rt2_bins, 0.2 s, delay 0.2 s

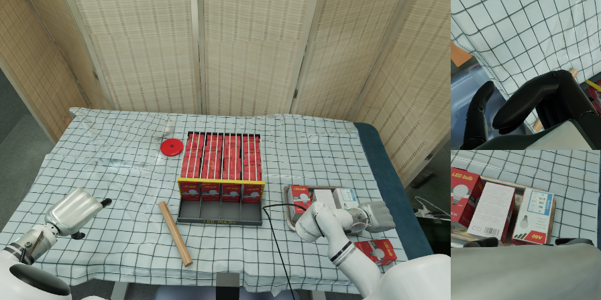R 349 -404 105, 61 8 -79, 20 -98 6, 75, tips -15 80 132, -25 146 140, -30 84 91, -39 83 66, -55 82 58. L 281 357 168, 21 -7 -98, 84 -49 22, 86, tips 2 73 139, 14 149 148, 20 81 84, 34 84 73, 49 86 63. Camera -44 12 827, 66 -1 -75, 1 -100 2

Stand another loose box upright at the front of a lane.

0 134 127 116 133 125 117 62 128 128 128 128 128 128 128 128 128 128 128 128 128 128 128 128 128 128 128 128 128 15 128 128 128 128 128 128 128 128 128 128 128 128 128 128 128
